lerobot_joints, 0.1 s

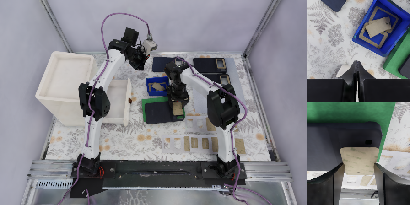R joints 31 120 99 -69 0 23, 313 -101 69, 2 0 -100, 13 -99 0, 51. L joints -20 130 132 -60 21 28, 485 82 175, 36 -48 -80, -82 -58 -2, 0. Camera -182 7 951, 51 2 -86, 1 -100 -1
{"right_j1.pos": 31.0, "right_j2.pos": 120.3, "right_j3.pos": 99.3, "right_j4.pos": -68.8, "right_j5.pos": 0.5, "right_j6.pos": 23.3, "right_grip.pos": 58, "left_j1.pos": -20.0, "left_j2.pos": 129.7, "left_j3.pos": 132.3, "left_j4.pos": -60.2, "left_j5.pos": 20.6, "left_j6.pos": 28.1, "left_grip.pos": 0}

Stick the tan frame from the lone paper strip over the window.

{"right_j1.pos": 31.0, "right_j2.pos": 120.5, "right_j3.pos": 97.8, "right_j4.pos": -66.6, "right_j5.pos": 0.4, "right_j6.pos": 23.7, "right_grip.pos": 51, "left_j1.pos": -20.0, "left_j2.pos": 129.7, "left_j3.pos": 132.3, "left_j4.pos": -60.2, "left_j5.pos": 20.6, "left_j6.pos": 28.1, "left_grip.pos": 0}
